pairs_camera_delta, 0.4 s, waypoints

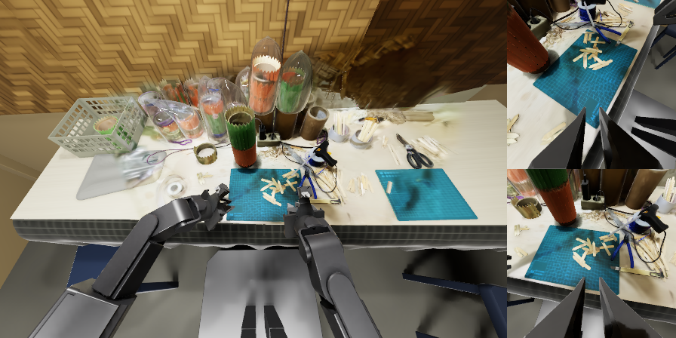R 119 113 487, -10 -29 95, 99 -13 7, 21. L -78 120 533, 62 3 78, 52 73 -44, 20. Base. Camera 614, 0 -51 -86

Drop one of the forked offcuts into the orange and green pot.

R: position x=+0 y=+0 z=+1 rotation rx=-0.1 ry=+0.0 rz=+0.3 grip=+1 | L: position x=+0 y=+0 z=+1 rotation rx=+0.0 ry=+0.0 rz=-0.4 grip=+1 | base forward=+19 left=-6 turn_left=-0.2
